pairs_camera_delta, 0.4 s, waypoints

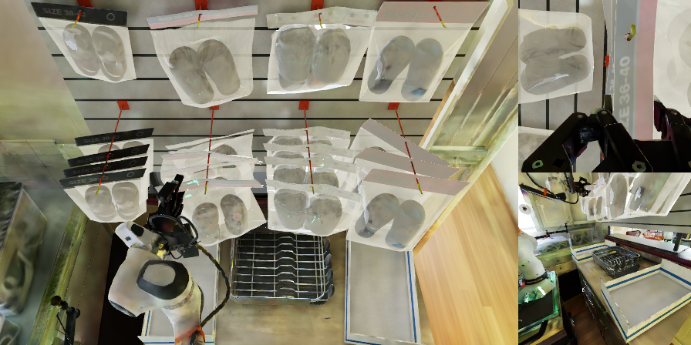R -208 30 1029, 26 -78 57, 2 59 80, 40. Camera 1504, 0 -59 -80

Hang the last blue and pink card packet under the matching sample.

position x=-1 y=-13 z=+6 rotation rx=+0.0 ry=-0.5 rz=-0.3 grip=-40
